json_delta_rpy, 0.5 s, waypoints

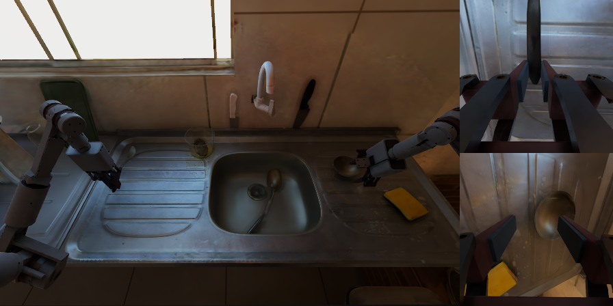R 577 -414 72, 43 0 -90, 90 0 43, 55. L 545 392 58, 10 1 -99, 2 -100 0, 16. Base. Head 0 46. Camera 113 0 648, 70 1 -72, 0 -100 -1

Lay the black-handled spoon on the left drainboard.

{"right": {"position": {"x": -0.2, "y": 0.8, "z": 0.3}, "rotation": {"roll": 0.4, "pitch": -0.4, "yaw": 0.1}, "grip": 0.72}, "left": {"position": {"x": 0.0, "y": -2.0, "z": -22.0}, "rotation": {"roll": 0.2, "pitch": -0.1, "yaw": -0.5}, "grip": 0.00}, "head": {"pan": 0.0, "tilt": -0.1}}
